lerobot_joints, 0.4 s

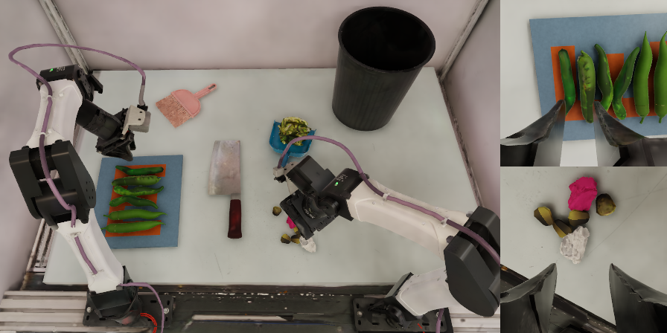R joints 46 82 52 -42 2 6, 191 -113 81, 26 21 -94, 63 -78 0, 50. L joints 13 114 102 -89 33 106, 352 323 149, -1 -57 -82, -100 0 1, 26. Camera -174 6 968, 51 3 -86, 2 -100 -2
{"right_j1.pos": 46.0, "right_j2.pos": 81.5, "right_j3.pos": 52.2, "right_j4.pos": -41.9, "right_j5.pos": 2.4, "right_j6.pos": 6.5, "right_grip.pos": 60, "left_j1.pos": 13.1, "left_j2.pos": 113.6, "left_j3.pos": 102.1, "left_j4.pos": -88.5, "left_j5.pos": 32.8, "left_j6.pos": 105.7, "left_grip.pos": 31}

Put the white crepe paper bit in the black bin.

{"right_j1.pos": 47.5, "right_j2.pos": 85.9, "right_j3.pos": 49.2, "right_j4.pos": -39.4, "right_j5.pos": 1.8, "right_j6.pos": 6.6, "right_grip.pos": 60, "left_j1.pos": 13.1, "left_j2.pos": 113.6, "left_j3.pos": 102.1, "left_j4.pos": -88.5, "left_j5.pos": 32.8, "left_j6.pos": 105.7, "left_grip.pos": 31}
